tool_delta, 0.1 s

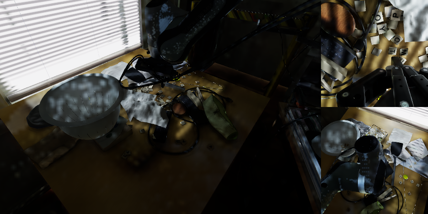R 16 455 665, 7 98 18, -92 0 38, 0. Camera 542, 1 66 75, 100 -1 0

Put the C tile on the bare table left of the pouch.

R503517537501498504500
